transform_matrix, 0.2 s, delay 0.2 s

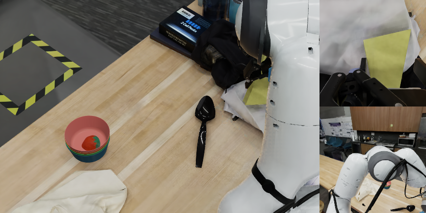R 325 -480 71, 30 13 -95, 72 62 31, 74. Camera -100 472 1157, 42 -50 -76, -77 -64 0
matrix: -0.623 0.724 0.297 0.325 0.777 0.617 0.125 -0.480 -0.093 0.309 -0.947 0.071; gripper: 0.074

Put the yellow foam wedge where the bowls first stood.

matrix: -0.609 0.724 0.323 0.330 0.783 0.613 0.104 -0.494 -0.123 0.317 -0.941 0.064; gripper: 0.035
